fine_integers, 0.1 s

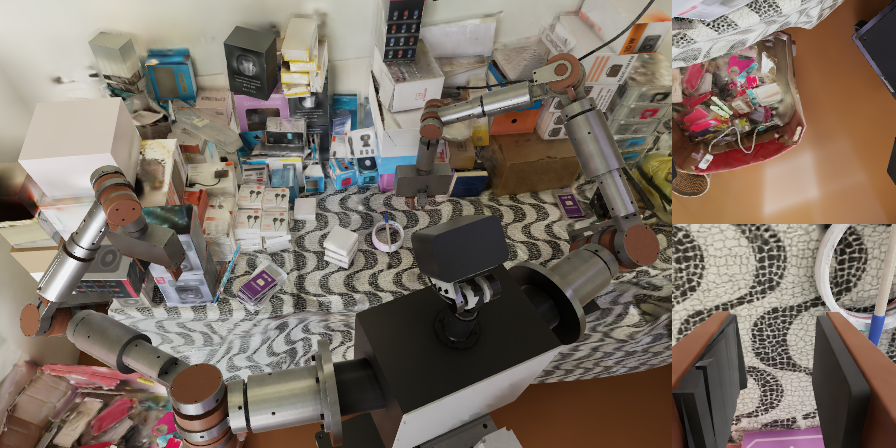R 452 -236 146, 0 -1 -100, 32 95 0, 23. L 381 461 322, -1 -2 -100, -66 -75 2, 72. Camera -287 303 1210, 57 -22 -79, -37 -93 -1
45188,-23648,14580,5163,30977,-82,2343,38067,46110,32154,29155,-11075,-98,7200

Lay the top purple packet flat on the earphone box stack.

45187,-24177,15177,5273,30958,-7,2382,38067,46112,32154,29156,-11074,-98,7200
